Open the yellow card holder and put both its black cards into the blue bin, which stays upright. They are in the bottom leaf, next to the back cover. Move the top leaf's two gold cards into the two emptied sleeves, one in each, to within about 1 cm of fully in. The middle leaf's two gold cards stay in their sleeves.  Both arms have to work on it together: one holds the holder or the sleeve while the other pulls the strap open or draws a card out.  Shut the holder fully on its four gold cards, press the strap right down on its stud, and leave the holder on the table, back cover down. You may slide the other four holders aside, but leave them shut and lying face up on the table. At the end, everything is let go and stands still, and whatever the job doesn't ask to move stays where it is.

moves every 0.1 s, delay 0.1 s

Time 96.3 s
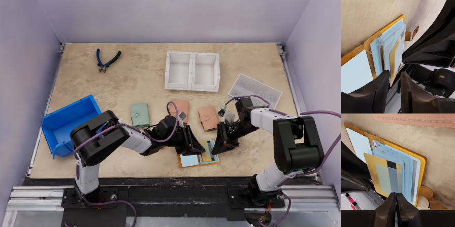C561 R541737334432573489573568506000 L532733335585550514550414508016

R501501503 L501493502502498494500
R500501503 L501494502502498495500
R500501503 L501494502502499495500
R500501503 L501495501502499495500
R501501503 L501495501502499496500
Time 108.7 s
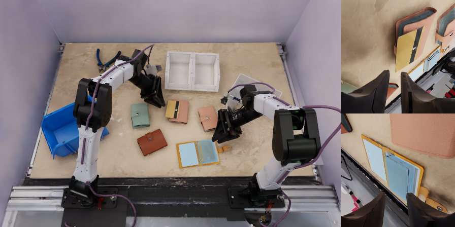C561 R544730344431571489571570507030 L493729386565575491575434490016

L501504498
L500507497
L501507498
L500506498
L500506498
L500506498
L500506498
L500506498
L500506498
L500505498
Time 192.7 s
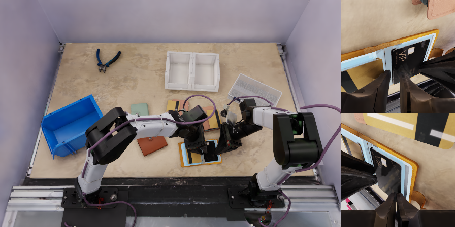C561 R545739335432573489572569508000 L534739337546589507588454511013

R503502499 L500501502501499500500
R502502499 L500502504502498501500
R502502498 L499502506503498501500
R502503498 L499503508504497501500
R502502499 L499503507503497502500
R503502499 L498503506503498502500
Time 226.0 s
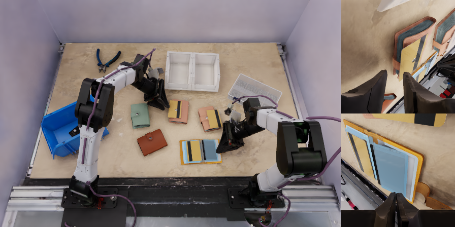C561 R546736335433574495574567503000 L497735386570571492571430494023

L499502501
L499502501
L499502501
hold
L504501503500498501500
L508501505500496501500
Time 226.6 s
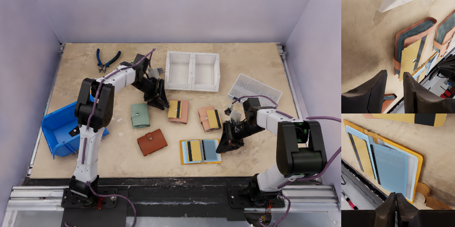C561 R546736335433574495574567503000 L496735386569572492572430494023

L511500507500494501500
L513500508501494500500
L510500508501495500500
L509500507500495500500
L509500505500496500500
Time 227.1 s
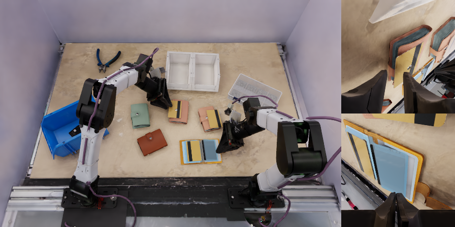C561 R546736335433574495574567503000 L500735387569573496573431497023

L510500505500496500500
L511500504501496500500
L508500504
L505500504
L502501503
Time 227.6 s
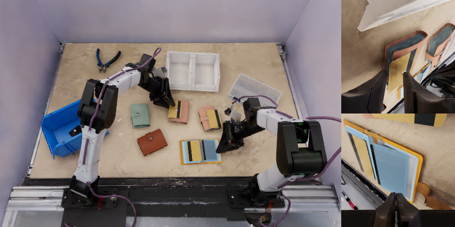C561 R546736335433574495574567503000 L503735388568573498573432500023

L501501502
hold
hold
hold
hold
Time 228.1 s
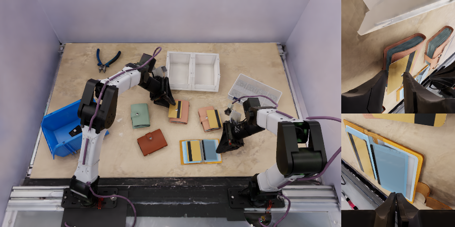C561 R546736335433574495574567503000 L503735389568573500573432500023

L500501498
L500501498
L500501498
hold
hold
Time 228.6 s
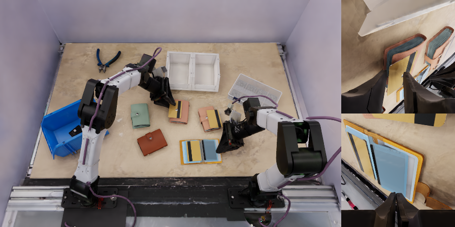C561 R546736335433574495574567503000 L503735389568573500573432500023

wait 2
L500496499
L500493498
L500491497500501499500
L500489497
L500488496
L500488495
L500490495
L500492496
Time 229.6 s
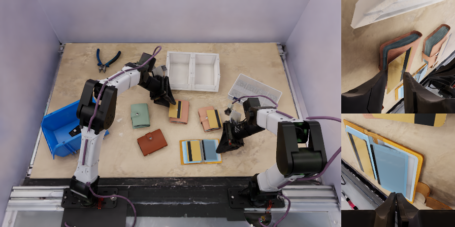C561 R546736335433574495574567503000 L503733388569573500573431499023

L500494497
L500496497
L500496497
L500496498
L500496499
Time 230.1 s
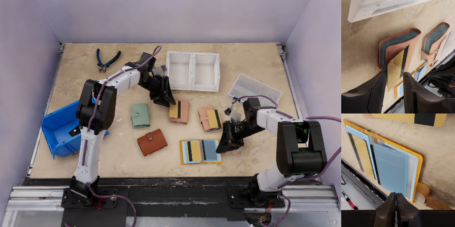C561 R546736335433574495574567503000 L503732388568573500573432500023

L501496500
L501496501
L502497501
L502497502
L502497502
L502497502
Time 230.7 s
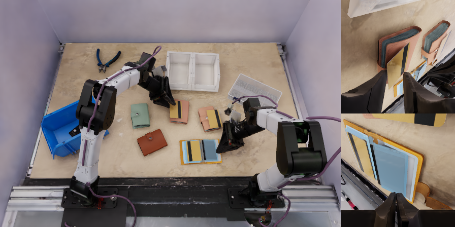C561 R546736335433574495574567503000 L503732387568573499573432501023

L501497502
L501498502
L501498502
L501499502
L500499502
hold
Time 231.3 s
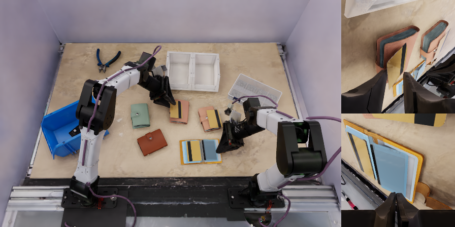C561 R546736335433574495574567503000 L503731387569573499573431500023

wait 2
L500500501500500499495
L500500501500500499495
L500498501500501499490
L500498501500500499493
L500497501501500499491
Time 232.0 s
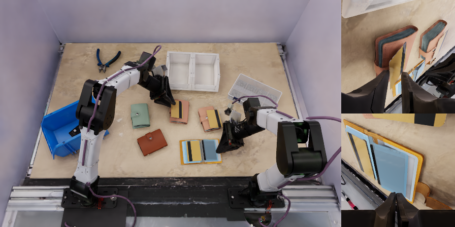C561 R546736335433574495574567503000 L503730387569572499572431500016

L499498499500500499495
L499497499500500499488
L500496499500500499491
L499498499
hold
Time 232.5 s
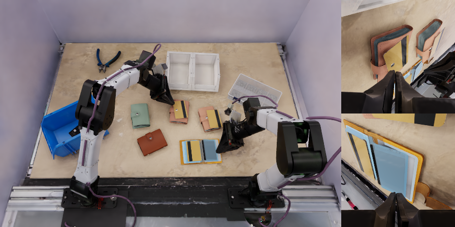C561 R546736335433574495574567503000 L504729388570571499571430499000

hold
L499501499
L499502499
L499502499
L499502499
L499501499
L499502499
L499502499
L499502499
L499502499
L499502498
L499502498
L499502498
L500502499
hold
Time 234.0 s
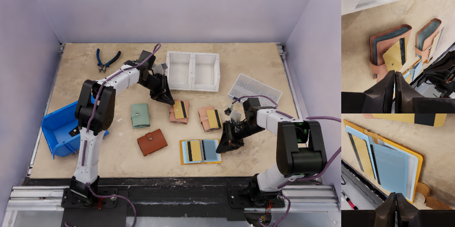C561 R546736335433574495574567503000 L504728387571571499571429499000

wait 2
L504501497500499507500
L509501494499497514500
L512501493499495520500
L516498494500494524500
L513500496500492526500
L508507497499490528500
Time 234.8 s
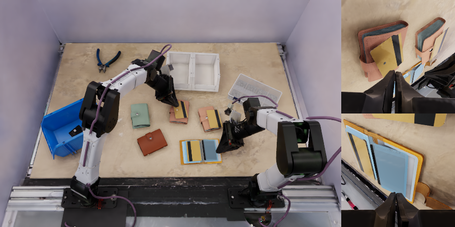C561 R546736335433574495574567503000 L509727384561579500579439499000

L503517496497490527500
L499526496495490526500
L496531495494492523500
L492528497495493519500
L493524498496494516500
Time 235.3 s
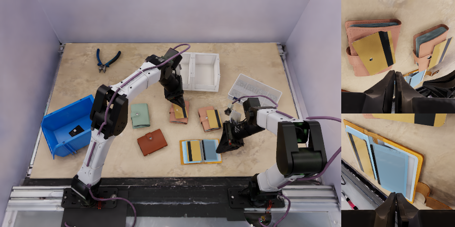C561 R546736335433574495574567503000 L514726382543590503590457504000

L496520498498494515500
L499519499498495515500
L501521497498495516500
L499521498498496514500
L495520498498496512500
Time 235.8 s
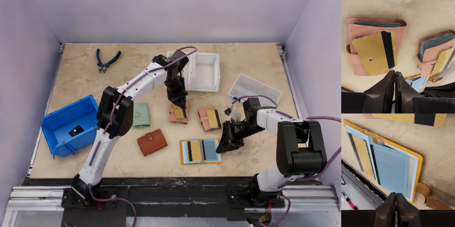C561 R546736335433574495574567503000 L516728381533594503594467507000

L492517499498497510500
L493515502499497508500
L494514503499498507500
L495515503499498507500
L496514502499498506500
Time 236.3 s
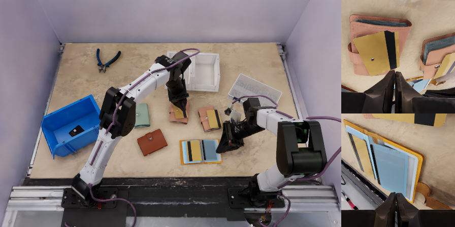C561 R546736335433574495574567503000 L515730381528596502596472509000

L496510500499499505500
L498503499
L500498500
L502497500
L501498500
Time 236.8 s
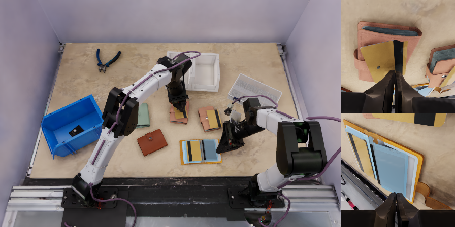C561 R546736335433574495574567503000 L514733381523597502597477511000

L501498500
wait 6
L501500500
L501502500
L500503499
L500505499499500500500
L500507499
L499508498
L499508498
L499508498
L499508498
L499508497
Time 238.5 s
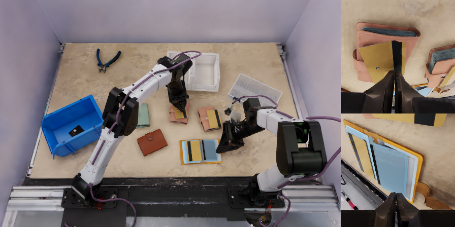C561 R546736335433574495574567503000 L514733381523597502597477510000

L499508497
L499508497
L499505498
L500503499
L500502499
hold
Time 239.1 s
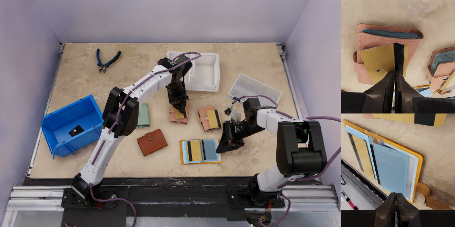C561 R546736335433574495574567503000 L514735381523597501597477511000

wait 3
L499502500
L499503500499500502500
L499503500
L499503500
L496502501500501501500
L494503502500503501500
L491503503499505501500
L489503504499506500500
L488503504499508500500
L486503505500508500500
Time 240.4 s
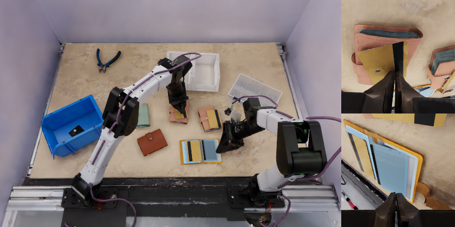C561 R546736335433574495574567503000 L514735380524597500597476508000

L486503505500506501500
L487503505500504502500
L488504504500503503500
L489503504500502503500
L489504504500501503500
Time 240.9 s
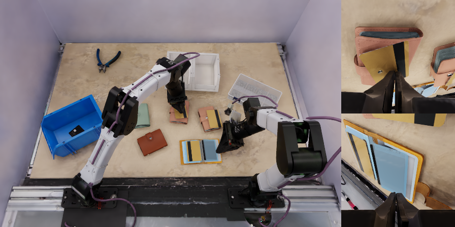C561 R546736335433574495574567503000 L513735381526597499597474503000

L489503504
L490503504
L492503504
L494503503
L496503502
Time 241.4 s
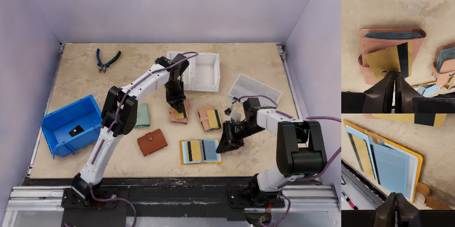C561 R546736335433574495574567503000 L512735381526597498597474502000

L497503502
L497503502
L497503502
L497502502
L497502502
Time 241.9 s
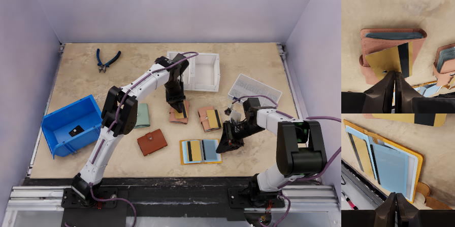C561 R546736335433574495574567503000 L512735381525597498597475502000

L497502502
L497502502
L498502502
L500497502500501499500
L501493502501501497500
L506490502502502495500
L510489502502502494500
L518489500504502493500
L525489499505502493500
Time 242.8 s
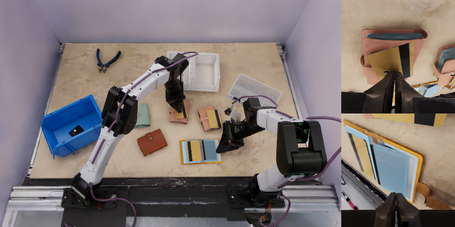C561 R546736335433574495574567503000 L511735381525597498597475501000

L525489499505502493500
L530490499507502492500
L533490501508502492500
L536490501508502491500
L536489500507502490500
L538491500507502489500
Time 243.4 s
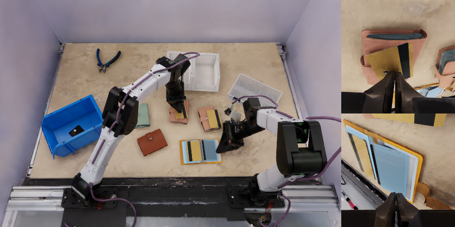C561 R546736335433574495574567503000 L512735381523597500597477500000

L539494500506502489500
L539494500506502489500
L539497500506501489500
L540500500505501489500
L539500500504501488500
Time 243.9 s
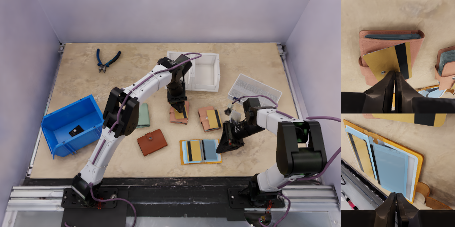C561 R546736335433574495574567503000 L512735382521598502598479498000

L539500500504501488500
L538500500504501488500
L538500500504501488500
L537500499503501489500
L537500499503501489500
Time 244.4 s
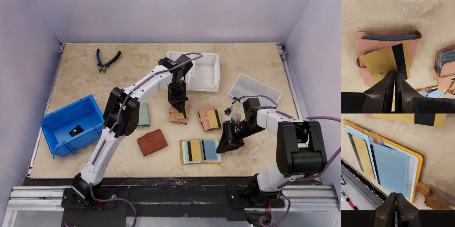C561 R546736335433574495574567503000 L513735382522598503598478498000

L536500499503501489500
L535500499503500489500
L535500499503500489500
L534500499503500489500
L534500498502500489500
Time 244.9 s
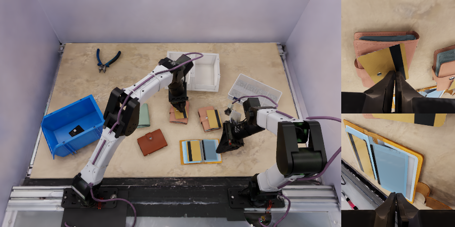C561 R546736335433574495574567503000 L514735382522597504597478497000

L533500498502501489500
L533501498502501490500
L532501498502501490500
L532501498502501490500
L532500498502501490500
L532500498502500490500
L530496497502501489500
L528492497501501489500
L526487497501501488500
L524483497501501488500
L522479497501501488500
L520475497501501487500
L521476496501501487500
L522476496501501488500
L521477495501501488500
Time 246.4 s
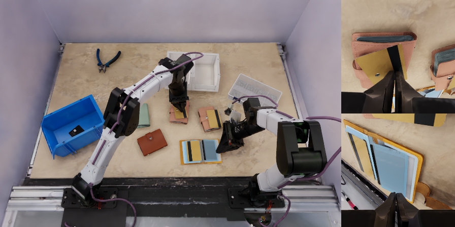C561 R546736335433574495574567503000 L514735382523597504597477497000

L521477495501501488500
L521477496501501488500
L521477495501501488500
L520478495501501489500
L517479494500501491500
L513480496500500492500
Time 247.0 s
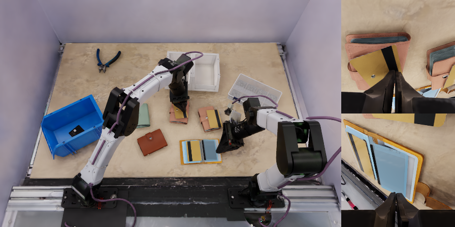C561 R546736335433574495574567503000 L516734383528596505596472497000

L509486496499500495500
L506494496
L502500496
L501503498
L500503499
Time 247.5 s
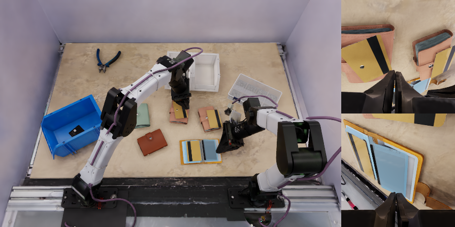C561 R546736335433574495574567503000 L519729382534594505594466497000

L499503500
L498503500
L499503501
L499505500
L499505501
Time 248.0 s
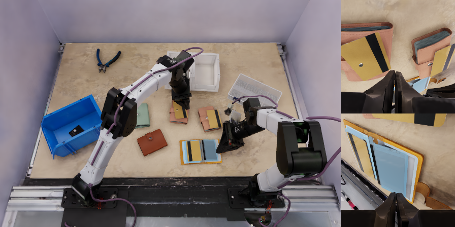C561 R546736335433574495574567503000 L519728382534594505594466497000

L499506501
L499506500
L499506500
L499505500
L499504500
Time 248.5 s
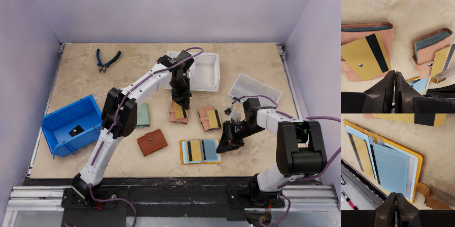C561 R546736335433574495574567503000 L519729382534594505594466497000

L499502501
hold
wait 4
L504503501503500501500
L508506501505500503500
L510509501506500504500
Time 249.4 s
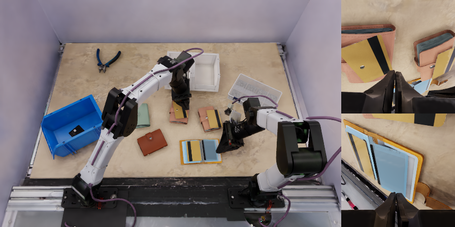C561 R546736335433574495574567503000 L519730382532594505595468497000

L511511502506500504500
L508508504505499503500
L504507507504498501500
L503505508503497501500
L503503508502497500500
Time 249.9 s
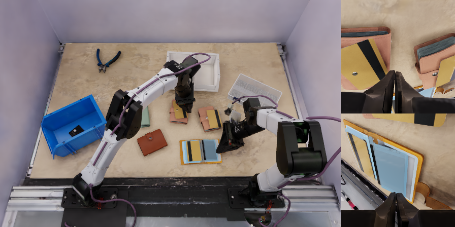C561 R546736335433574495574567503000 L521733381527596508596473494000

L503506506
L502507504
L502505503501498500500
L502503503
L502503502
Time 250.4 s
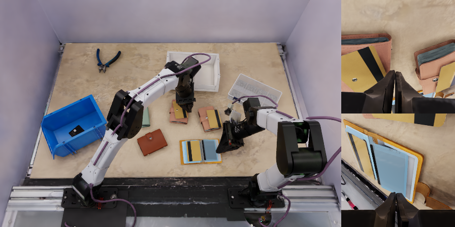C561 R546736335433574495574567503000 L522735382526596510596474495000

L502503502
L502503501
L502503501
L502503501
L501503500
L499503499
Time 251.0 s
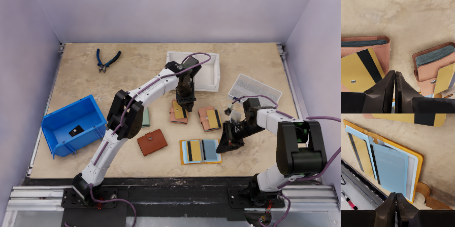C561 R546736335433574495574567503000 L522735383527596511596473496000

L499503498
L498503498
L498502498
L498502498
L499500499
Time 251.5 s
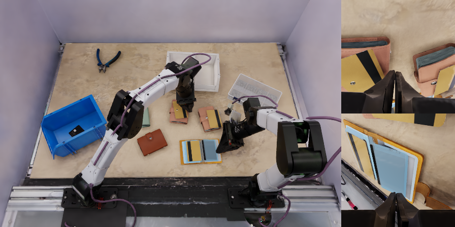C561 R546736335433574495574567503000 L522736383527596511596474496000

hold
L500498501
L500498501
L499497501499501499500
L498496501
L497496501498501498500
L496496502497501498500
L495496501497501498500
L494496501497501498500
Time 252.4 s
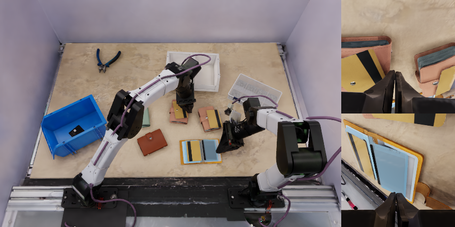C561 R546736335433574495574567503000 L522736382526596509596474496000

L492496504497501498500
L490496505497501498500
L489496504497501499500
L490496504498501499500
L492496503
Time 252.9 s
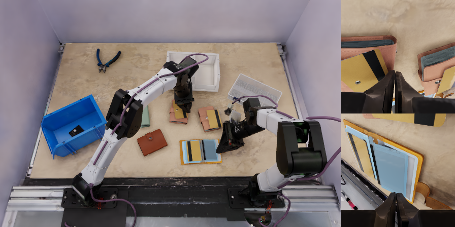C561 R546736335433574495574567503000 L521736382527596507596473498000

L493496503
L493496503
L493496503
L493496503
L493496503
L494497503
L495497502
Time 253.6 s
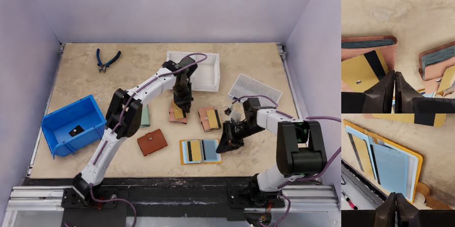C561 R546736335433574495574567503000 L520736382528596506596472497000

L497497502
L499498501
L500498501
L501499501
L501498501
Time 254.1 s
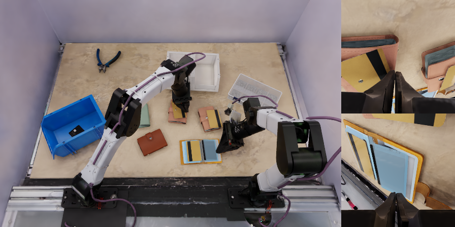C561 R546736335433574495574567503000 L519736382528596505596472497000

L501498501
L502498501
L502498501
L502498501
L502499500
L502499500
L502499499
L502499500
L502499500
L502499500
L502499500
L502499500
L500499500499501499500
L498499501
L496500501
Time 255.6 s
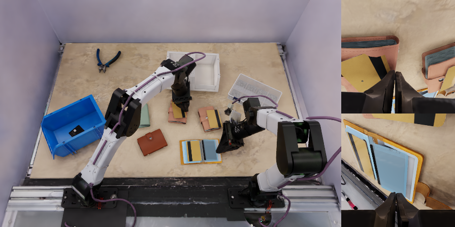C561 R546736335433574495574567503000 L518735383528596506596473497000

L493502500498502500500
L491502500497502500500
L489502500497502500500
L491502499497502500500
L494502499498502500500
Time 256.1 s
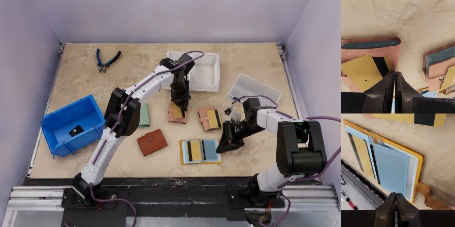C561 R546736335433574495574567503000 L517735384528596506596472496000

L496502497
L497502497
L497502497
L497502497
L497502497
